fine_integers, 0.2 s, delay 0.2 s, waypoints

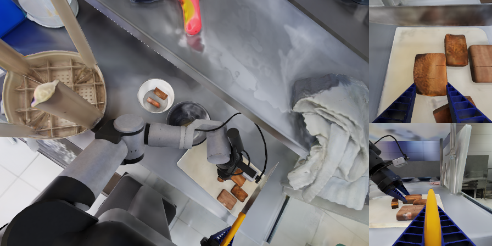R 153 -262 76, 97 -10 21, -10 -99 -1, 19. L 343 -181 31, -6 -71 -71, -100 8 0, 50. Camera 213 147 760, 24 -5 -97, 56 -81 18
15251,-26198,7635,19302,-1066,23807,1903,34333,-18142,3079,16765,-18192,6960,5012

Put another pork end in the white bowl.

15249,-26196,7634,19395,-1023,23780,0,34259,-18082,4571,16707,-18235,6917,4788
